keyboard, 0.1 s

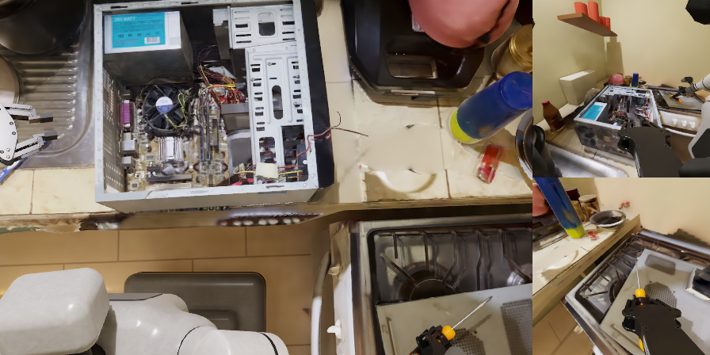R 333 904 -142, 46 79 41, 63 4 -78, 25. L -314 654 190, 86 44 28, 31 0 -95, 23. Camera 928, 1 98 18, 100 -1 0

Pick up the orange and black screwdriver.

R> a5 r17 w10 i1 q5 l2 x25
